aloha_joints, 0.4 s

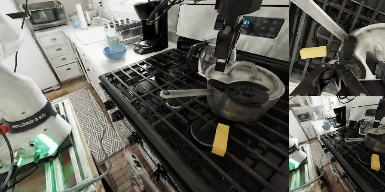R joints -25 6 -6 -119 0 124 39, 482 -290 207, -2 0 -100, 94 35 -1, 44. Camera 147 -471 385, 37 69 -62, 83 -55 -11
[-0.435, 0.102, -0.108, -2.073, 0.008, 2.169, 0.674, 0.50]

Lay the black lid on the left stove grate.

[-0.439, 0.099, -0.128, -2.097, 0.011, 2.197, 0.675, 0.50]
